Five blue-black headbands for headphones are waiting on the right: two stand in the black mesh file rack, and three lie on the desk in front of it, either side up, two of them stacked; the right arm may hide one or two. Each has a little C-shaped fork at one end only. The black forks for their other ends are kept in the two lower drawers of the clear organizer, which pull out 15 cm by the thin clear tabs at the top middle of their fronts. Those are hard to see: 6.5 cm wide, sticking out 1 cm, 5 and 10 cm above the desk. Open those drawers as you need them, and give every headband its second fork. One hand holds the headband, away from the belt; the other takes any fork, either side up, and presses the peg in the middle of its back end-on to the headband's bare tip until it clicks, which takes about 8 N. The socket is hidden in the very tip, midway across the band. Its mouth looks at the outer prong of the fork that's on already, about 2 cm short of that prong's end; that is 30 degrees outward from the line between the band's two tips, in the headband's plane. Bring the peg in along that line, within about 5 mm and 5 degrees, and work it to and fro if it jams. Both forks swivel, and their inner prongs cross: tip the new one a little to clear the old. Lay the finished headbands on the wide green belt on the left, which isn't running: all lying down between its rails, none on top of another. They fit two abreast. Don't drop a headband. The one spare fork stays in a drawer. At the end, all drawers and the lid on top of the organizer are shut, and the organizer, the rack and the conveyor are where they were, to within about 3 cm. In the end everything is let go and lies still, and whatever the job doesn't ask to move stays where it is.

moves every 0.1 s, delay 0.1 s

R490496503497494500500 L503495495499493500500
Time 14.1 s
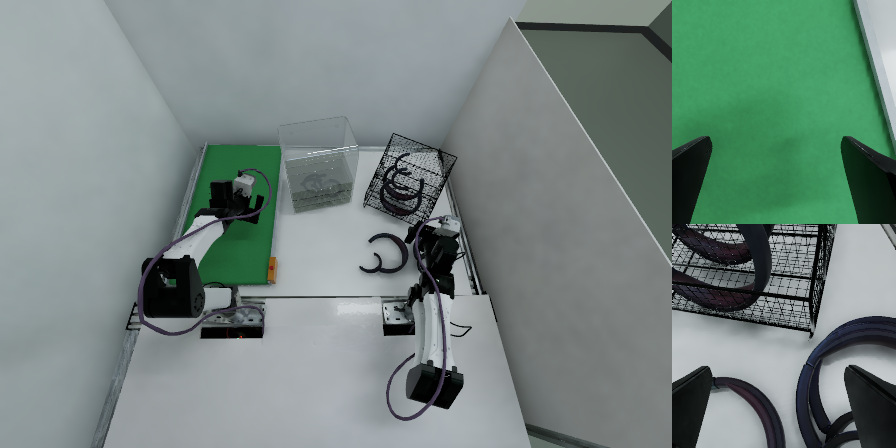C561 R583704359515532594596516479090 L423711382511570571595513473090

R481491506494487500500 L505490491499487500500
R466476517490478501490 L520484485500481500500
R455455527491471500490 L533476483503477500500
R447438538494466500484 L550473485509475500500
R443435542496465501491 L559472490514472499500
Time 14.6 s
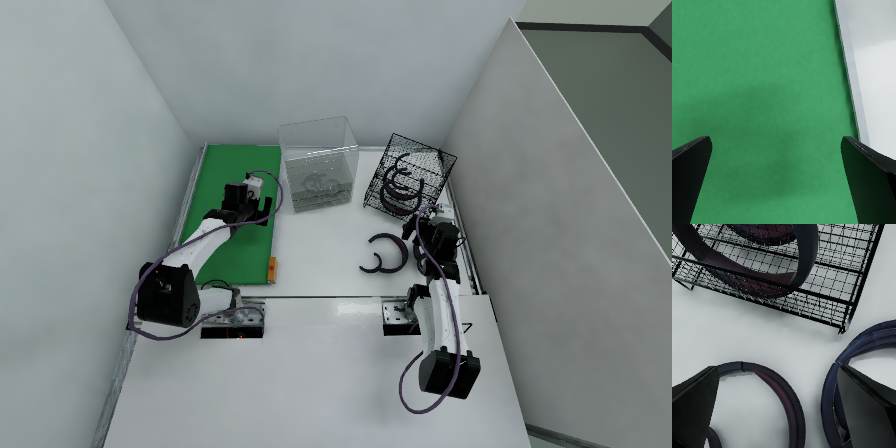C561 R574700363497544590598517495080 L432709377503572570597514482090

R443439543497466501486 L566472502521472498500
R441441543498466502492 L570473513525472496500
R441443543500467502487 L570479521528473494500
R440445543501468503492 L572481527530474492500
R439443543505468503487 L572483530532476489500
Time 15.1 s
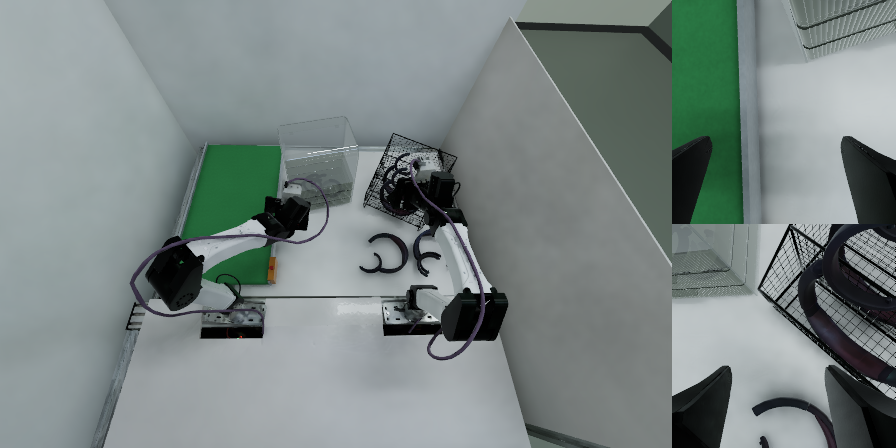C561 R552679385459550576591522535058 L467708374488558581598518502090

R437444543506469503492 L572485531532479487500
R436447542509469504488 L562490528529482487500
R436448542511470504492 L554493524525485488500
R435448542515470505487 L537492519519488491500
R435446543518471505492 L526491514514492493500
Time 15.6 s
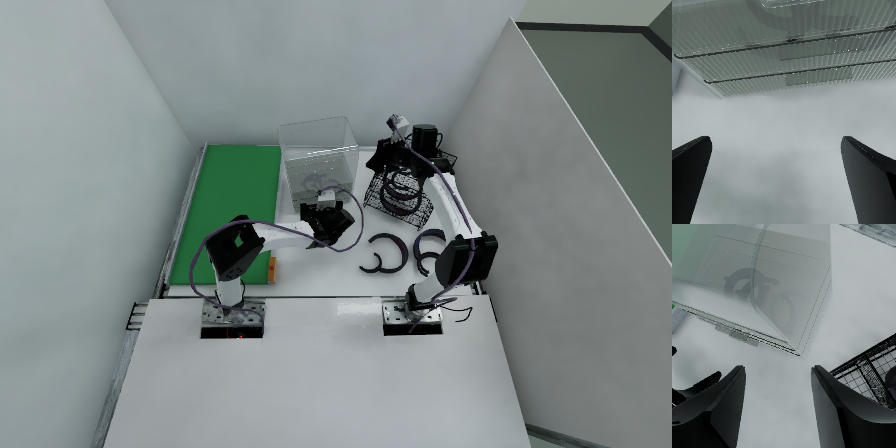C561 R529661406433542561573522565041 L492712381480538590598508519090

R435445543524472505487 L513488510510494495500
R435445542527473506492 L507486508508495496500
R443463535525478505490 L505486507506496496500
R450479531523483505495 L504487506506496497500
R467494516515489503500 L504488505505496497500
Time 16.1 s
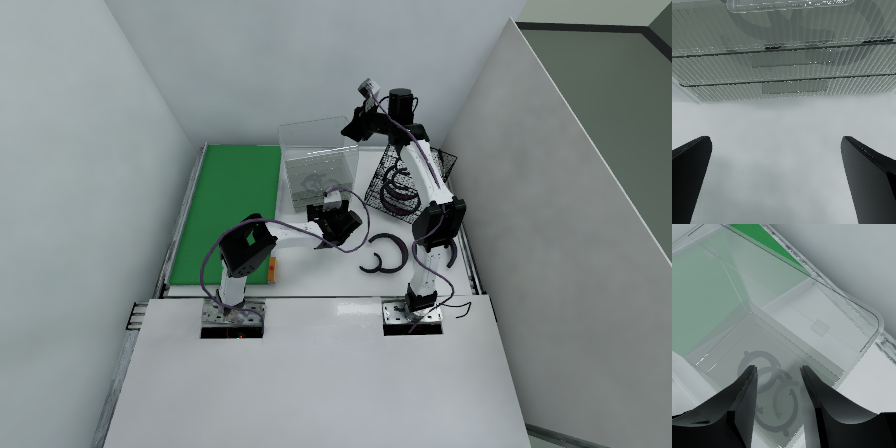C561 R506651425416525548551509585025 L494712383478535591598505522090

R480498506510494502500 L503488505505497498500
R490488500509497502500 L503490504504497498500
R495483498509497502500 L500495501503498500500
R496483496507498501500 L500498500
R496482495507498501500
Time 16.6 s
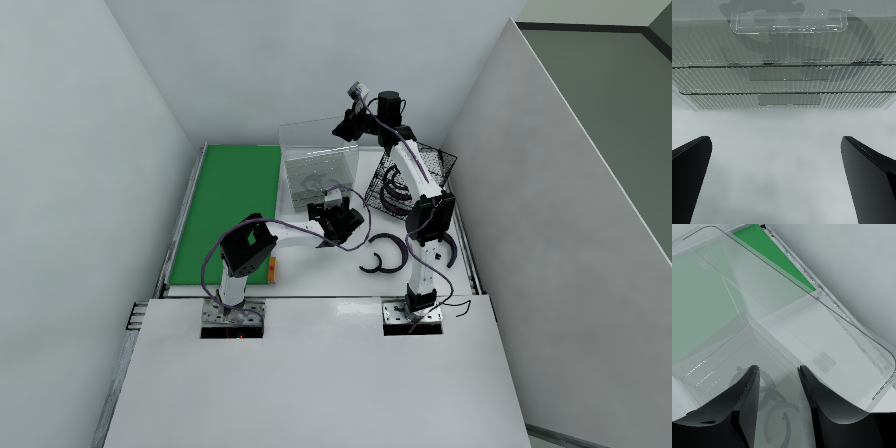C561 R502655428414523546549507587025 L495709384476531592597501525090

R496483495506498501500
R496483495506498501500
R497484495506498501500
R498485495505498501500
R499486496504498501500
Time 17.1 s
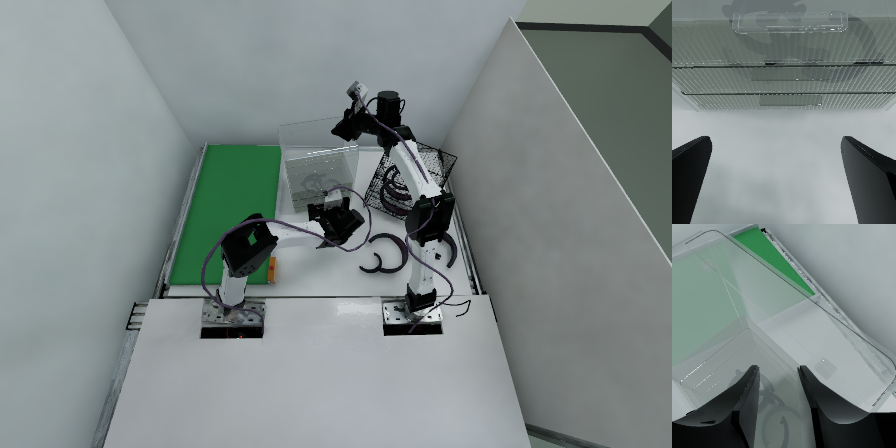C561 R501653428414521546548504588025 L495709384475531592597502525090

R500488496503499501500
R500491497
R501493498
R500497499
hold
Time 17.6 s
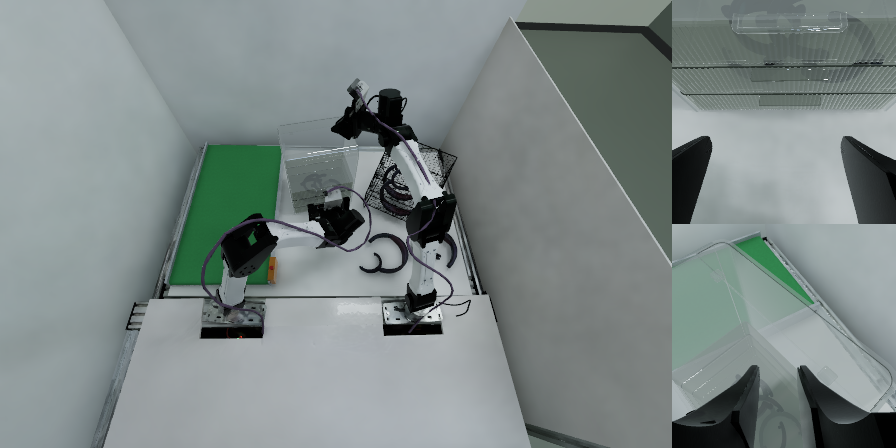C561 R501650426413519546547502588025 L495709384475531592597501525090

R500503501
R500504501
R500503501
R500503501
R500503501
R500503501
R500503501
R500503501
R500503501
R500503501
R500503501
R502504500501499500500
R504504499503499501500
R506511499
R509515498502499500500
R508515497500499500500
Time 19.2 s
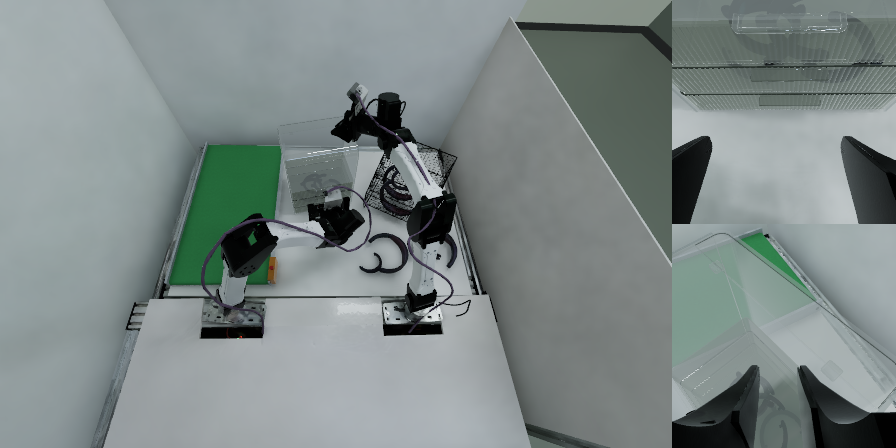C561 R501655426413519545546503589025 L495709384476531592597501525090

R508517497498499499500
R509530498491501497500 L504505510499502499500
R510543498485502495500 L507509520
R513572493474503491500 L506512531
R516601488463504488500 L502511540
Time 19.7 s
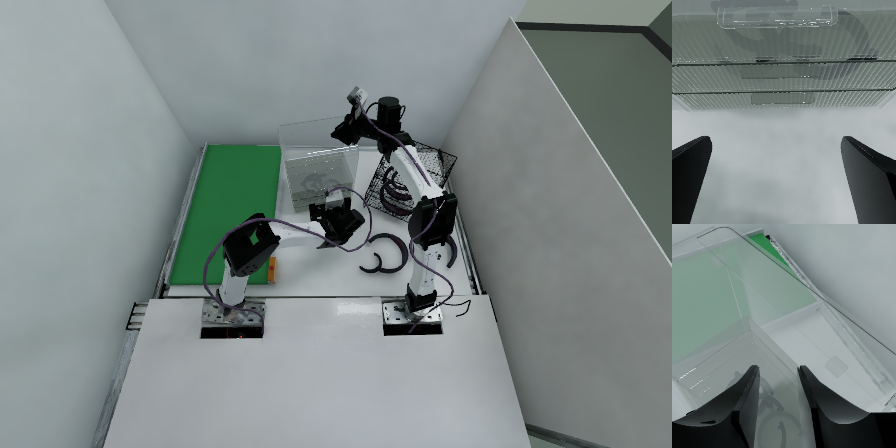C561 R501655426412518544545500589025 L497713386477532592597502523090

R518621482456505485500 L498501541
R521643476447506483500 L497492537502500498500
R521644475446505483500 L498487526502500498500
R521646473446505483500 L499485519502500498500
R520643474446505483500 L500488513
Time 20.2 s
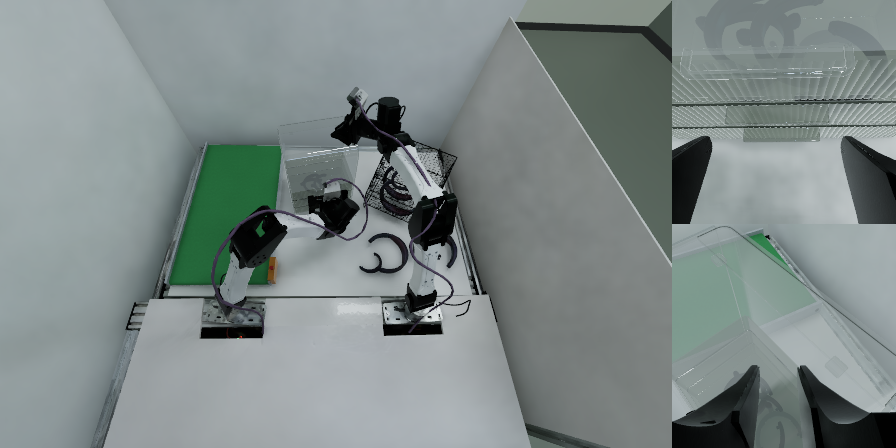C561 R501655426412517544545500589025 L494716397476533591597503525090

R521644474446505483500 L500490510
R521643474446505483500 L501490508
R521644474446505483500 L502490508
R521643474446505483500 L501490508
R520643474446505483500 L501491507
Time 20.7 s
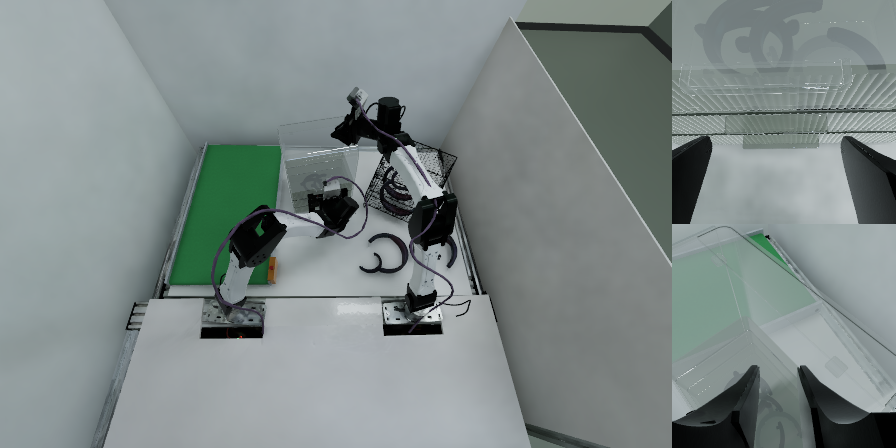C561 R501655426412517544545499589024 L494715398476533591597503524090

R520643474446505483500 L500494504
R521643474446505483500 L500497502
R521644474446505483500 L501498500
R521644474446505483500 L501498500
R520643474446505483500
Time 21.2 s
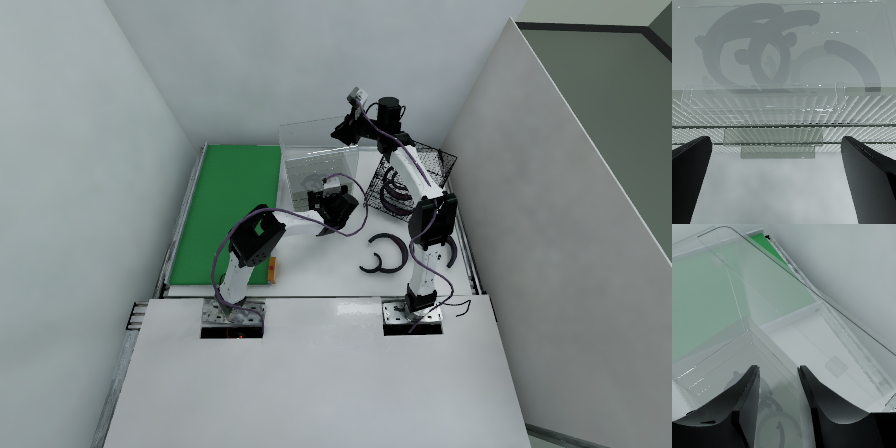C561 R501655426412517544545499589024 L494714399476532592597502525090

R520643474446505483500
R520642470445504484500 L500499502501500500492
R519642467444503484500 L500500505501500500492
R519641467444503484500 L499500505500500500488
R519641467444502484500 L498501504500499500493
R520642471445504483500 L498502502500499500472
R521644475446505483500 L498503501500499500476
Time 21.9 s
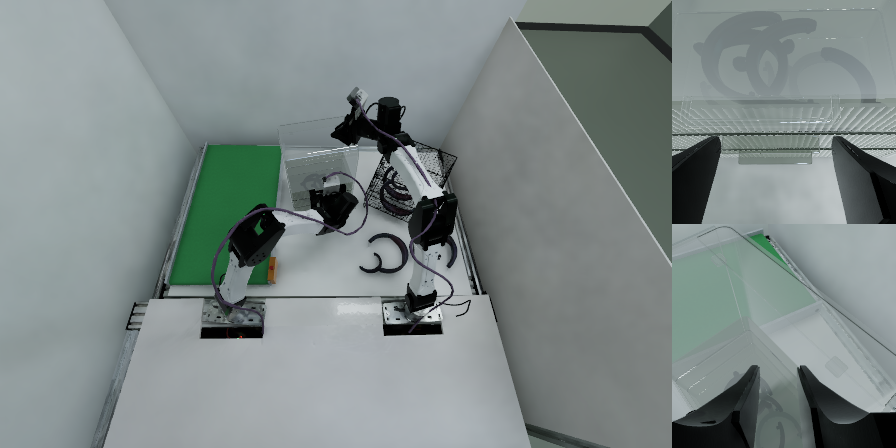C561 R501655426412517544545500589024 L494713400476532592597503525071

R523645481449507482500 L500503501500500499483
R525648487451509481500 L502502501500500497489
R528648493453511480500 L502502491501499497489
R531647499456514480500 L501503482501498497489
R531648498455513480500 L502504470501497498490
R531649498455513480500 L500506460501495498490
R529646494454512480500 L504506444501495498490
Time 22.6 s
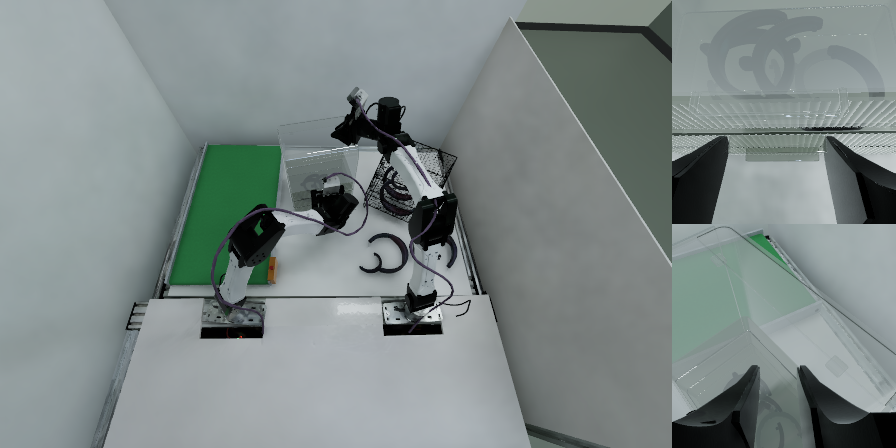C561 R501655426412517544545500589024 L494713397475532591597504525066

R527647490452511481500 L506505434501495498490
R526646487451510481500 L506508430501496499490
R524646484450509482500 L505510431501497500490
R524645483450508482500 L503509440
R523645482450508482500 L502509448
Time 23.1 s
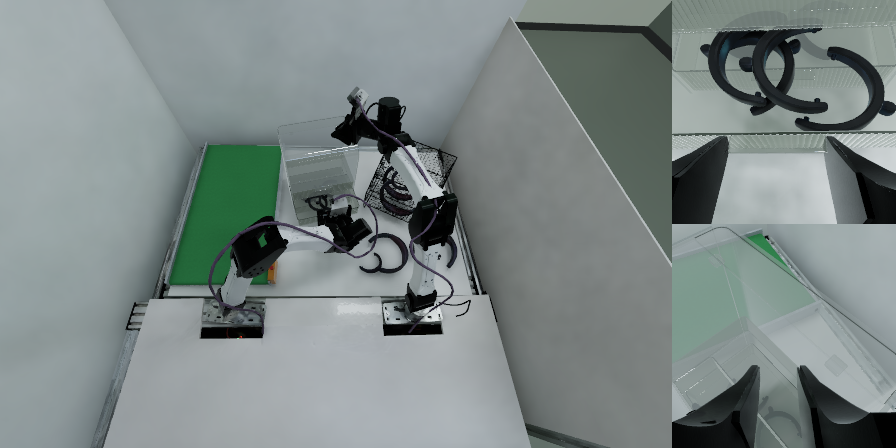C561 R501655426412517545545500589024 L500713375474530592597504526066

R523645483450508482500 L502508455499498499490
R523645484450508482500 L502508459
R523645483450508482500 L502508464
R523645483450508482500 L503508467500499499490
R523646484450508482500 L503506475500500498490
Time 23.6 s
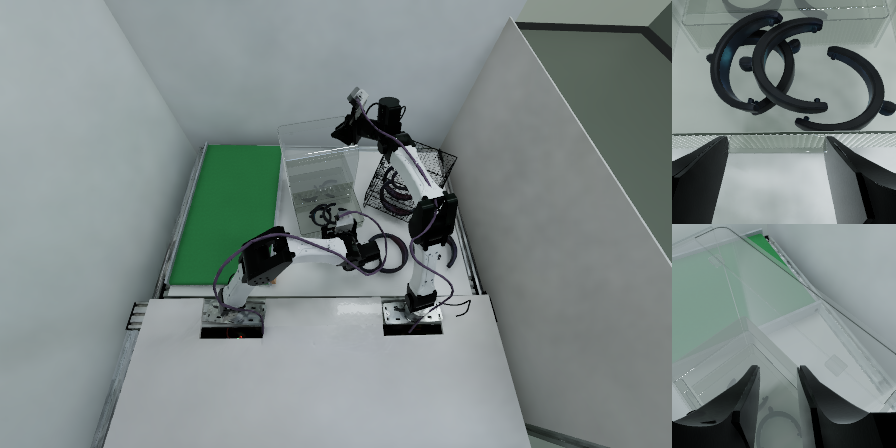C561 R501655425412517544545500589024 L504713363473530591596504527066

R523645484450508482500 L504505477500501497490
R514594491467504489500 L504503482499502496490
R506544497484499496500 L505502487499502496490
R506522499490500498500 L502503492499502496490
R506497502497501500500 L498504496498502497490
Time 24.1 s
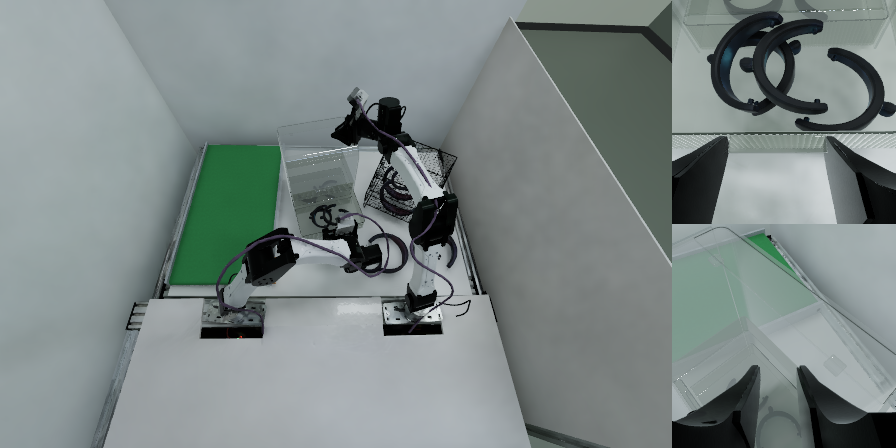C561 R501655425412517544544500590024 L504713363473530592596504527066

R507499502497501499500 L499504496498502498490
R507501502496501499500 L500504496498501497490
R506502503497501499500 L501504495499501497490
R506504504497501499500 L501504495499501497490
R506504504 L501504495499501497490
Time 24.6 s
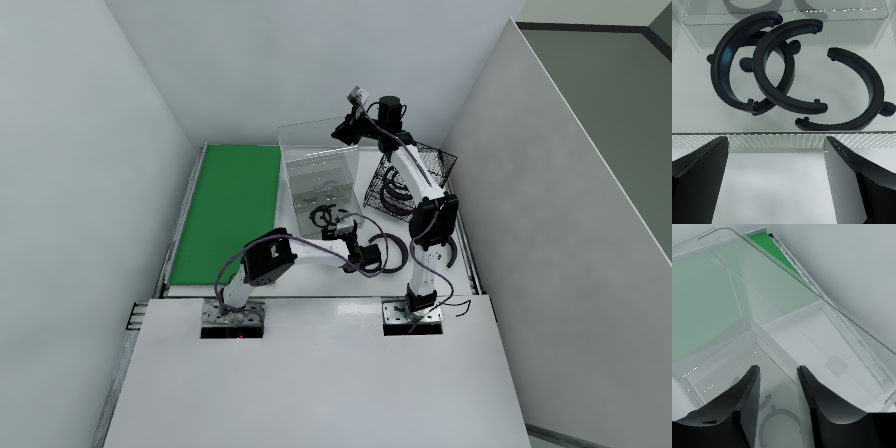C561 R501655424412519543544501590024 L504713363474530592596504526066

R506504505 L500504496499501497490
R506505505 L500504496
R505506505 L501504496
R503507504 L501504496
R501506502 L501504497
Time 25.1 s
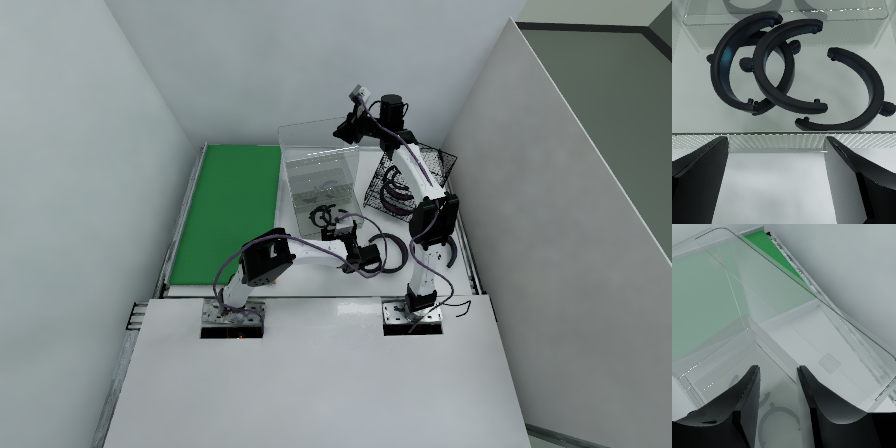C561 R503655426413520544546502589024 L503713363475530592597503526066

R499502500 L501504497
L501503497
L501503497
L501503498
R503491500499502500500 L501503498499499498523
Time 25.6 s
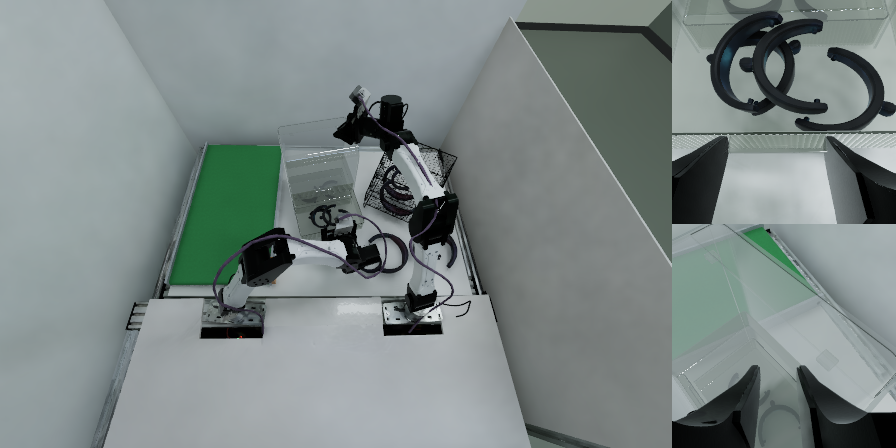C561 R503655426412520544545503589024 L503713363475530592597503525066

R506481500498504499500 L501503498499499498523
R523470504501513499500 L501502498500500499519
R539463509504522499500 L496497500502500505500
R562472507506533498500 L491487500500500507500
R578472500509541498500 L487477498498499508500
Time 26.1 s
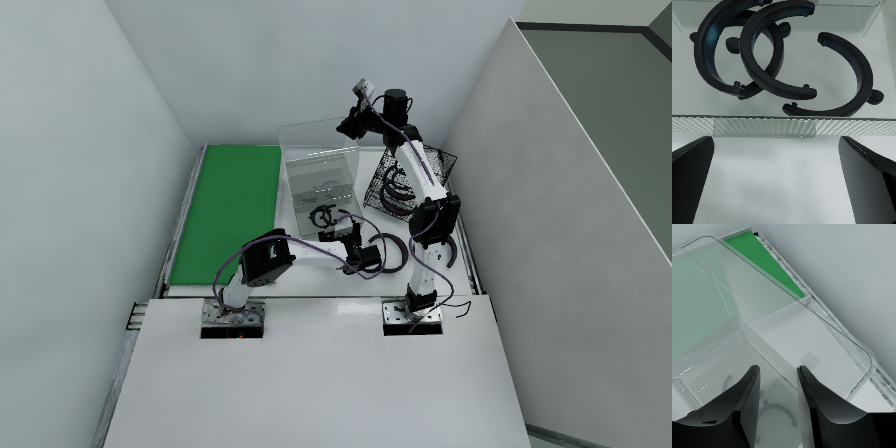C561 R510650429419521555556500583024 L506715361477535591596496526087

R581479489513544499505 L488470497491497500494
R576479487519545499505 L492464498486494491494
R570490484523545500506 L490467501481491482486
R568501484524545500500 L485474504477488477490
R567514478523545501500 L479484507475486475483
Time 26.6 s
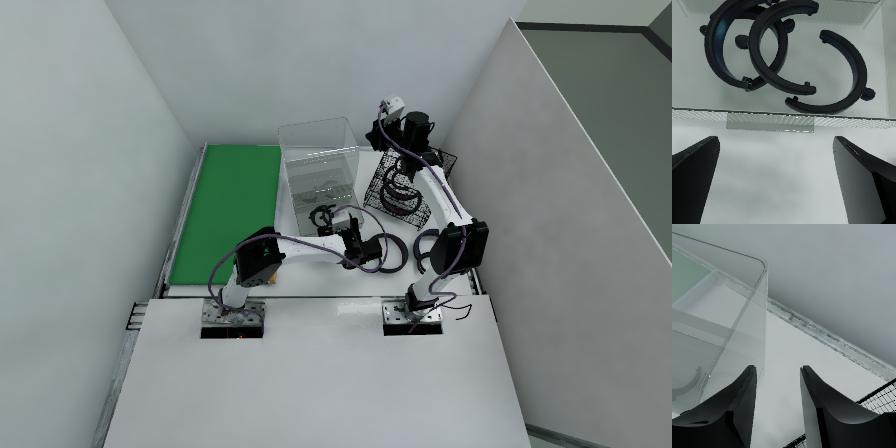C561 R536655420455519587587488547030 L504707360478551583594488532073

R566518472524545501500 L480489508475486473489
R562520462524544501505 L483491506476486472482
R558520454524542501505 L483493504476487472489
R557519448522540502505 L482498503475487473482
R558519444521539502500 L483502503475487473488
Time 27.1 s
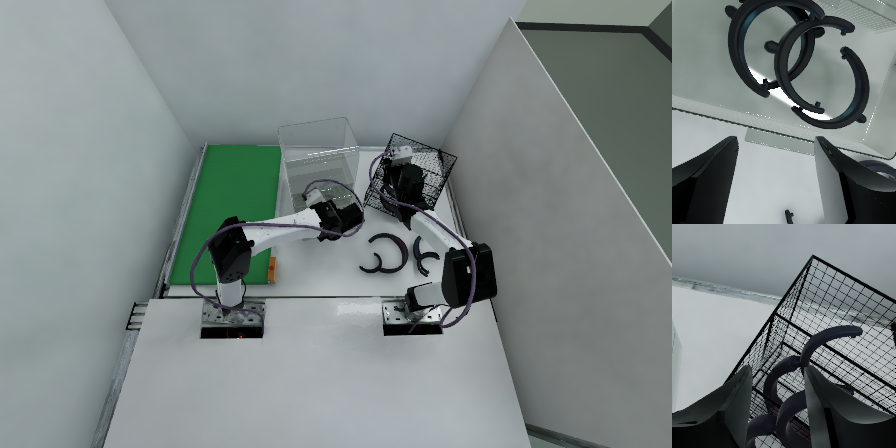C561 R557678406500509600598478502035 L496704364486579560577470557049

R556521441517536502500 L486504505475488474483
R553525439514534501500 L488505506476489475490
R546523443511529501500 L491503508479490479487
R540520448508525501500 L492502509482492482493
R528512461507518501500 L494499507488495487493
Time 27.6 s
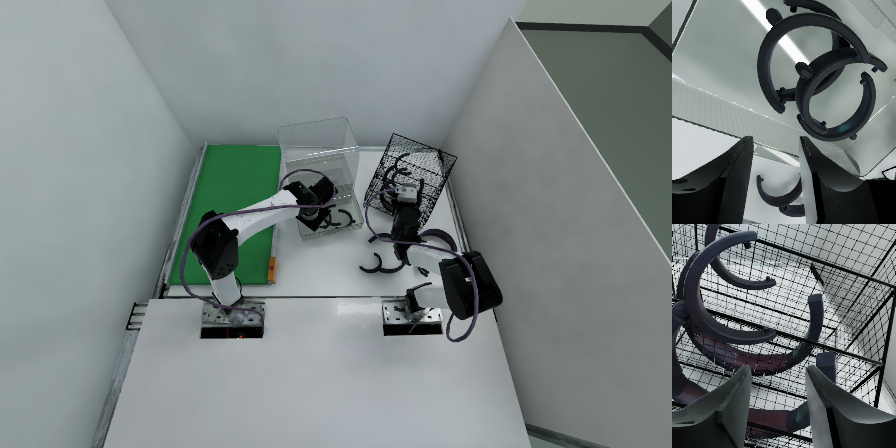C561 R573695386534503594591474468036 L489707368501594535556471578026

R519507471505512501500 L494498507493497492500
R511500481505508502500 L497498504497499496500
R507499487504505502500 L498498503
R505498490504504502500 L498498503
R504498491504503502500 L497498504
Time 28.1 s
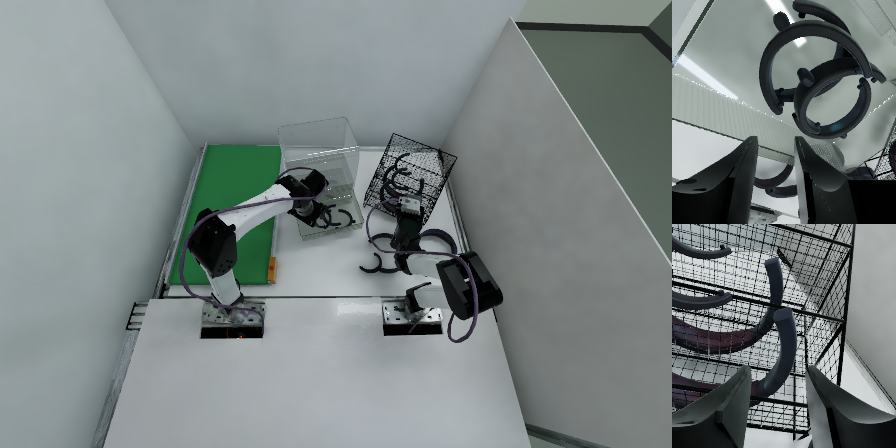C561 R577697381541501591588474460036 L489707369506595529551472581024

R504499491503502501500 L497498504
R503501491502502501500 L497498504
R503501492 L498498503
R502497495 L499498502
R501496498 L500498501
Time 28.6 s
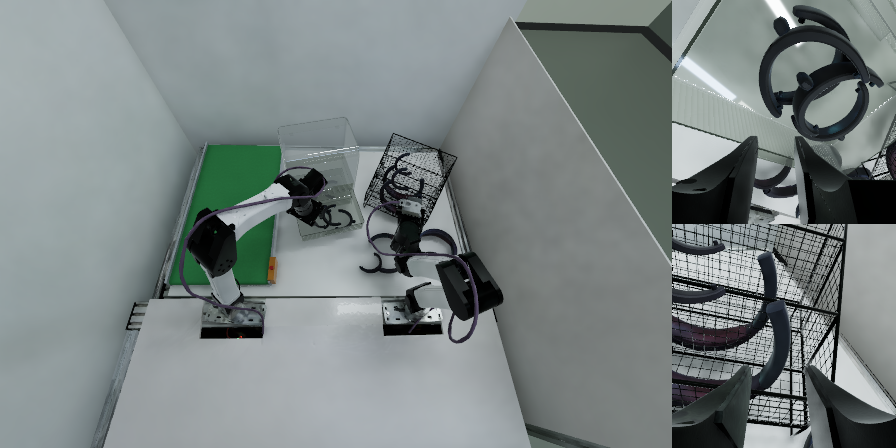C561 R578697379543500590587475458036 L488707369506596529550472582024

R500498499 L501498501
L501498501
R499502500 L501498501
R500503500 L501498501
R500502500 L501498501
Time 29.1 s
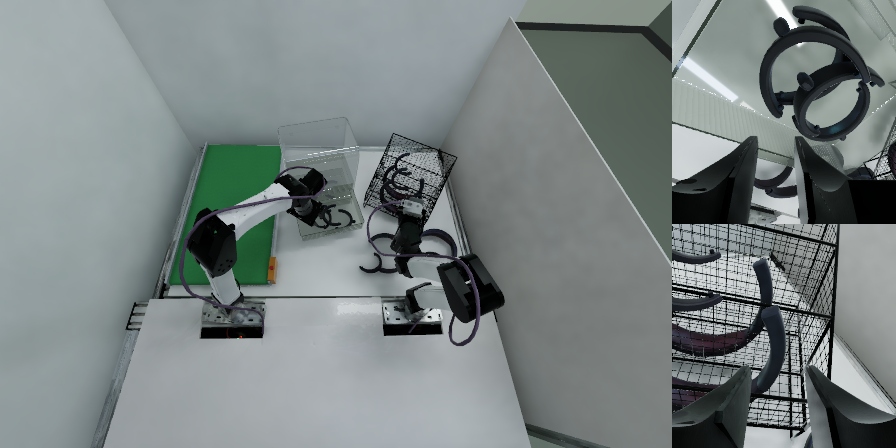C561 R578696379544498590587477457036 L488707369506596529551472581024

R500502501 L501498501
R500502501 L501498501
R500502501
R500502501
R500502501
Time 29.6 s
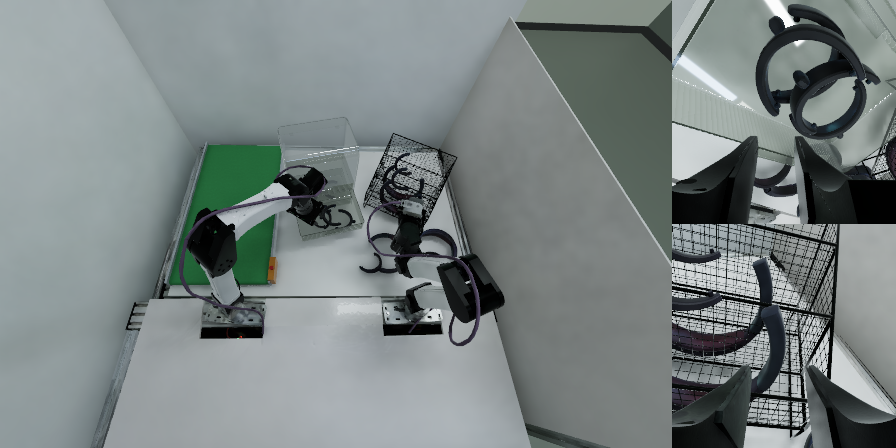C561 R578696379544498590587477457036 L488706370507595530551471581024

hold
hold
hold
hold
R499502500
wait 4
R501497508503498500500 L497495497504505503500
R502494517506497500500 L494489495508511506500
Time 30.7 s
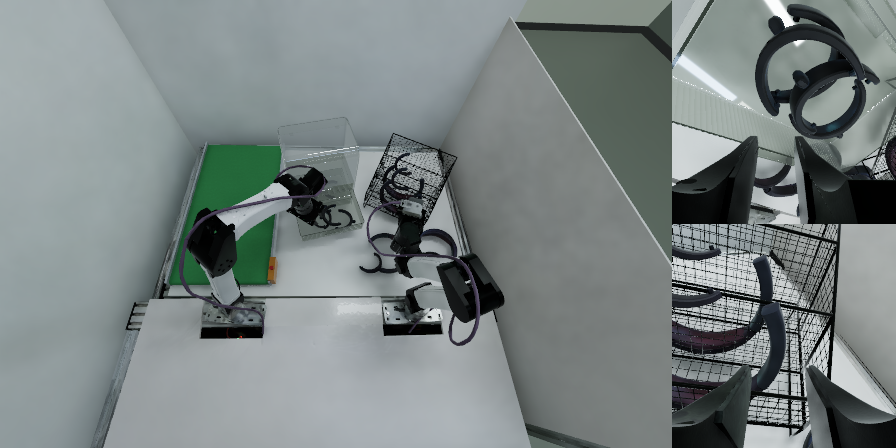C561 R578697379543499590587476458036 L488706370507595530551471581024

R507498525506497501500 L492480489514519509500
R512497531507498501500 L489471484519526510500
R513492532508499502500 L489470480522532511500
R511488532509500502500 L490472482523535512500
R508486524509500502500 L491480490522536512500
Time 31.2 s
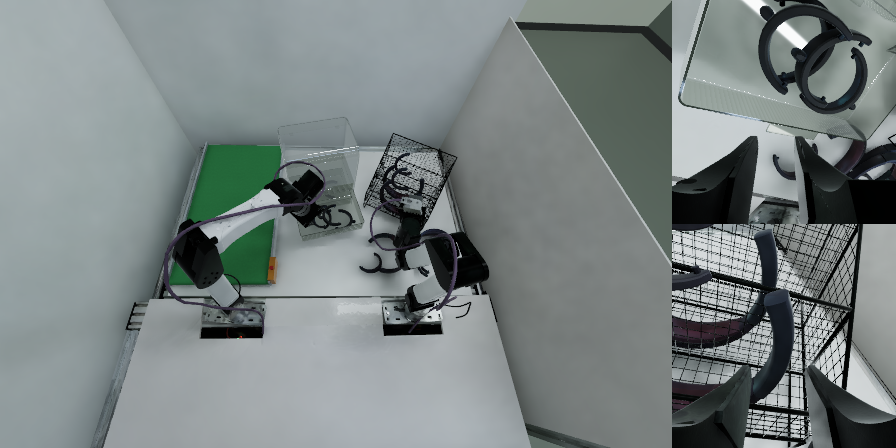C561 R583706386543504590587472460036 L485695364511589545573463557024

R508485518508501501500 L493487495521537513500
R505484512508501501500 L495493501521538513500
R504483509508501501500 L498495505522538512500
R502483508508501501489 L502497511522539511500
R502483507507501501490 L505497515523539510500
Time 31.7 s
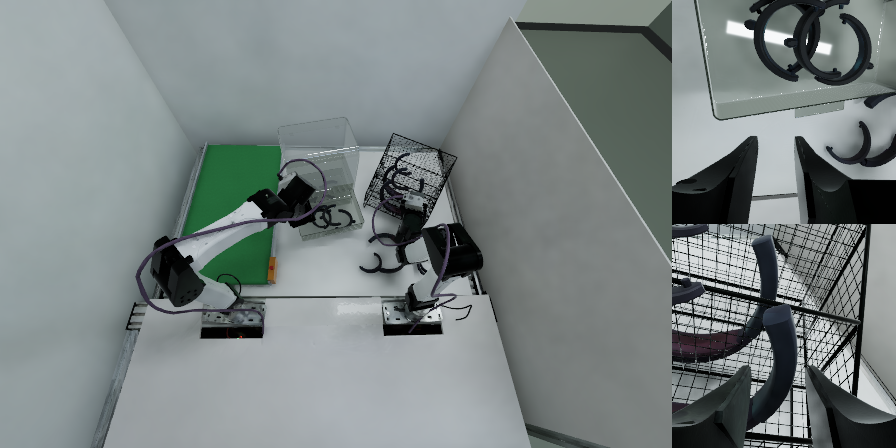C561 R584706389543503590587472460034 L482691362522580556594467511024

R502483507507501501466 L509502521522540510504
R503483507507501501473 L510506525522539510500
R502484506507501501484 L512506529523539509500
R503493502502501500486 L514507531525539507500
R503493503498501499486 L516508534526539506500
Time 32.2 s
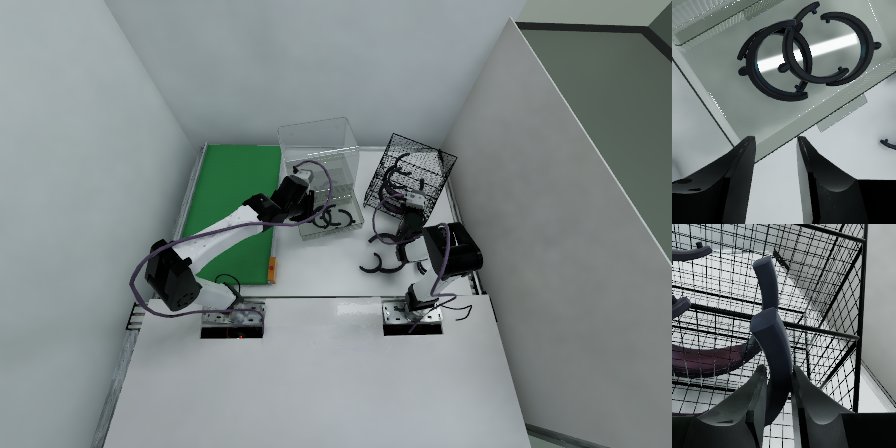C561 R584703390543500590588475459015 L482693370538570560592481464027

R502492504494500499486 L517509535527538506500
R503479507494499499490 L518509536527537505500
R504467507494499500490 L518509534527535504500
R504457509496499500490 L515510530523530502500
R504454510497499500490 L513511526520526501500
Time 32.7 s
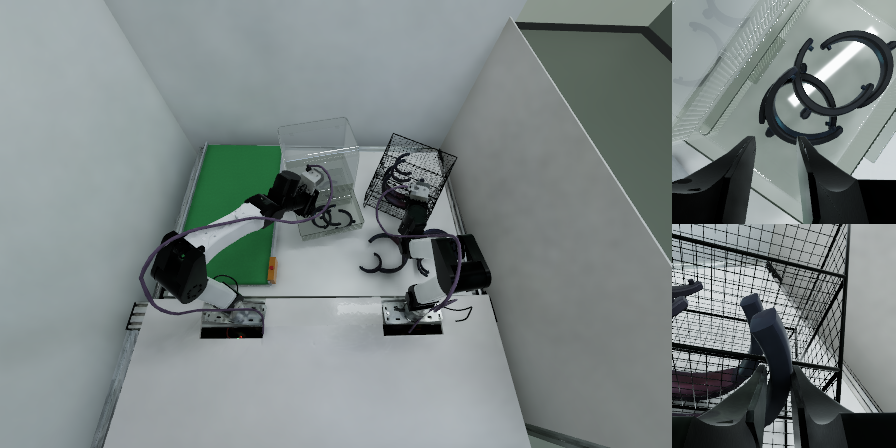C561 R587691394544498590587476457015 L484698382555560558572502430027

R502464508498499500490 L511508518515519499500
R501475506498499500490 L508505512511513498500
R499491503497499500490 L508502505507508498500
R498499501496499500490 L507502502505505498500
L506504501503504498500
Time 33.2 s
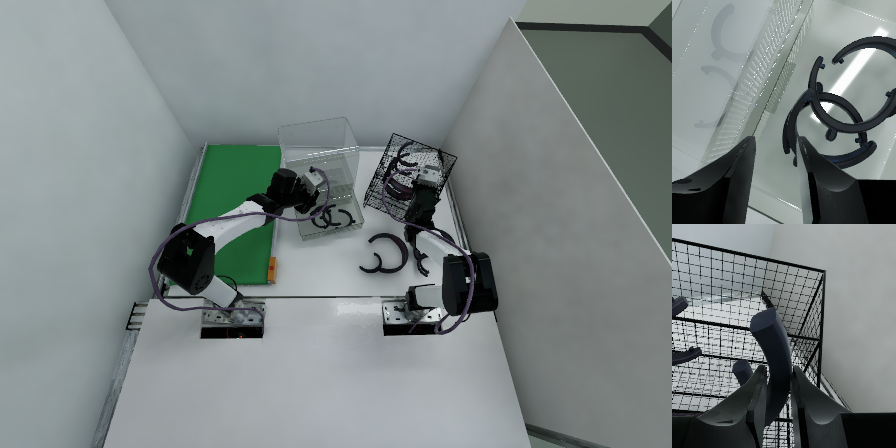C561 R588679396545497589587476456015 L485699386562555556562511422027

L506504501502503498500
R498496500 L505505500502503498500
R498494500 L505505500501503498500
R498494500 L504505500501503498500
R498496500 L503503500
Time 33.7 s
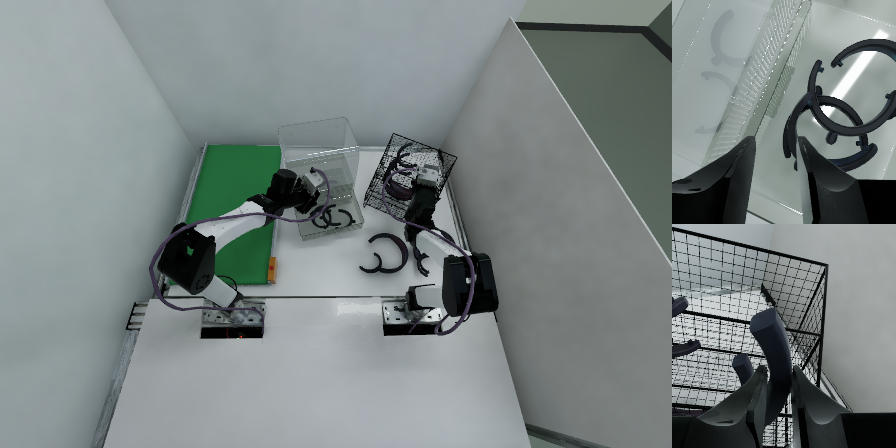C561 R588679396544499590587475457015 L486700386564553556560511421027

R499499500
hold
hold
hold
hold
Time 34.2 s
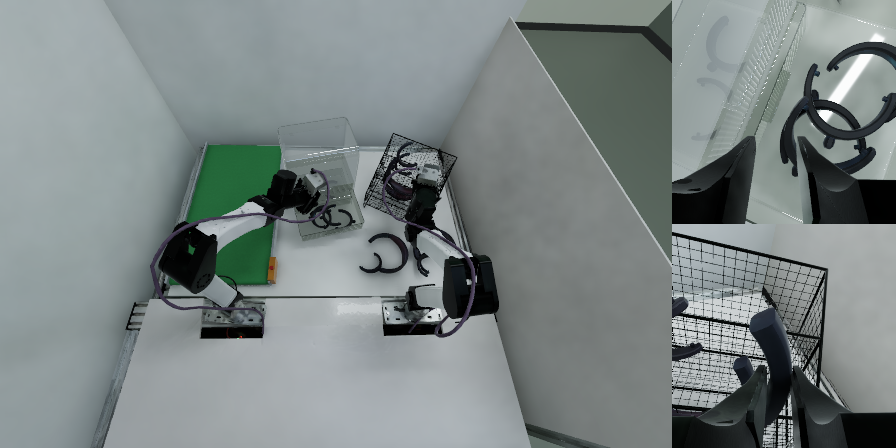C561 R588679396544498590587475457014 L487700387565552555559511420027

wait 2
R491505500501494506490 L503509502502499499500
R481510499501489512490 L507517505503499497500
R468515496502482520490 L508529506503499497500
R459521492501478526490 L509535506502499498500
R449529487499475530490 L508532505
